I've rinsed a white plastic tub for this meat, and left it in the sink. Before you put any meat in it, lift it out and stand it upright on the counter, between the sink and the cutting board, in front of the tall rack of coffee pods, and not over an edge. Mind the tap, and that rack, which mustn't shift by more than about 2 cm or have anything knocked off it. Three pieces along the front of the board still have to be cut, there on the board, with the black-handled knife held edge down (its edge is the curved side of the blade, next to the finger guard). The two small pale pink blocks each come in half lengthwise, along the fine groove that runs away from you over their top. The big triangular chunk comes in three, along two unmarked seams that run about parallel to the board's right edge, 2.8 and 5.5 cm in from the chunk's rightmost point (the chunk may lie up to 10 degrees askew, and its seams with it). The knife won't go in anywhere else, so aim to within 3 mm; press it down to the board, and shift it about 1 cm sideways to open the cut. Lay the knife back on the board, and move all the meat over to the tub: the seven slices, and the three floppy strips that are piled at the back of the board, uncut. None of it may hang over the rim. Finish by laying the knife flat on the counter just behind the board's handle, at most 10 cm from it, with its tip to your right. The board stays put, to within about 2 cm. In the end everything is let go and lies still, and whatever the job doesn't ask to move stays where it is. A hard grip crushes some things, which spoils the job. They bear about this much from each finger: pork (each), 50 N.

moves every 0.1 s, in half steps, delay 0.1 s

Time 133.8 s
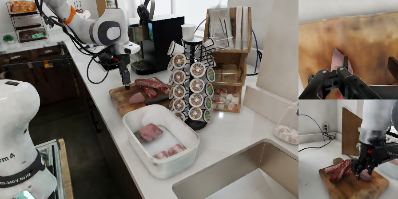C530 R462606467499600500469499595067e406477381

hold
R522498488498504500500
R541498479498508500500
R553498475500512500500
R547498478500510500500
R540500482500508500500
R532500487500506500500
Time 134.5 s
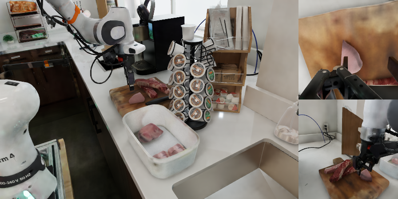C530 R469605463500600500475500597067e407477381

R529502489500506500500
R525502490
R523502490500504502500
R523502490500504502500
R523502490500504502500
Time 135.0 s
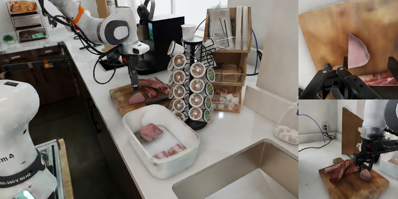C530 R473605461500600500478500598067e408478381

R523502490
R515502494
R510502496
R506502499
R504502499
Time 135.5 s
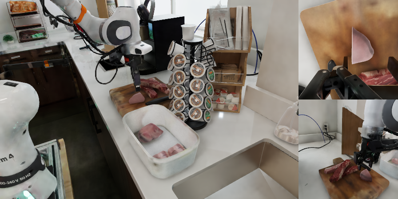C530 R476605460500600500481500598067e409478382

R504502499
R504502499
hold
hold
hold
hold
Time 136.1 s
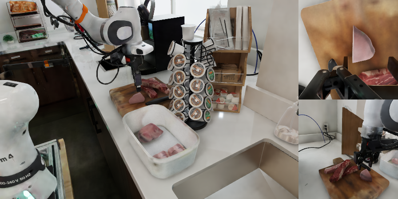C530 R476606460499600500480500598067e409478382

hold
hold
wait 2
R500518498
R500538498
R500554498
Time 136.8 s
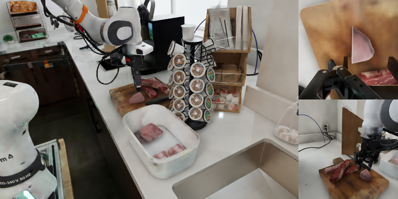C530 R476607460498600500479500598067e409479383

R502562498
R504564499
R504564499
R502544500
R502526500
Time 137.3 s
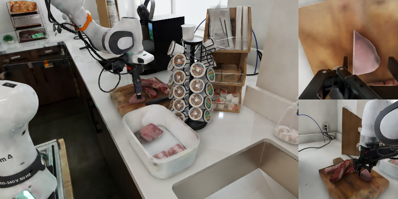C530 R476617460498600499479501598067e410481389

R502510500
hold
R502500500504502497460
R500500498504502497460
R497500496502502500460
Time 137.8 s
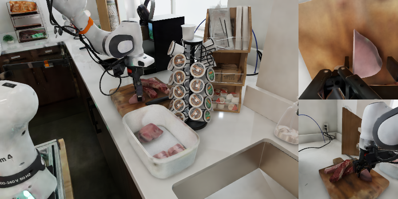C530 R476619460499600500480500598054e410483391

R495500497500500500460
R495498497500500500460
R496498499500500500460
R496498499500500500460
R496498499500500500460
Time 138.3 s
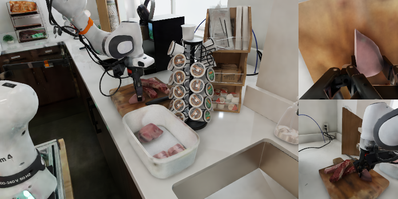C530 R477619460499600500480500598044e410482390

R496500499
R496500499
hold
hold
R500468500
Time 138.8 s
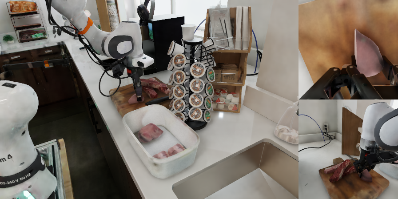C530 R476618460499600500480499598044e410481388

R500438500
R506396489
R512362476
R519362465
R522374458
R517416465
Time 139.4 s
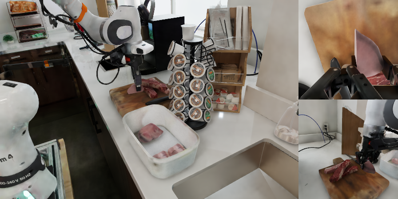C530 R477600457499600502478498598044e409477378

R510454476
R506484487496504499490
R507498491494504499490
R507500493494504499490
R508498497494504499490
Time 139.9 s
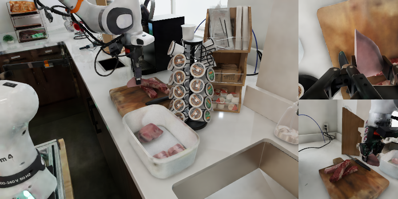C530 R478594454499600502479498598044e409475371

R508498501
R509496503
R509496505
R509498505
R507500503
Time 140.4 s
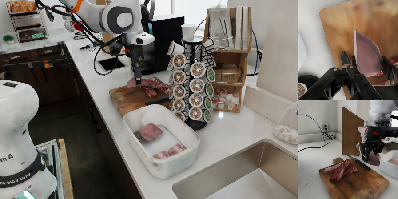C530 R478594454499600500480500598044e409475371

R502502502
hold
hold
hold
hold
